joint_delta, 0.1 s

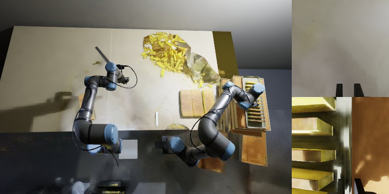R joints -132 -105 -84 -68 77 141, 344 -899 293, -2 -30 -95, 9 95 -30, 15. L joints -91 -99 -101 -71 75 -1, 530 99 204, 1 -28 -96, -1 -96 28, 17. Camera -4 1 1566, 28 -6 -96, -2 -100 6

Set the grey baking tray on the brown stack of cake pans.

R501503501495501501505 L500500500500500500499
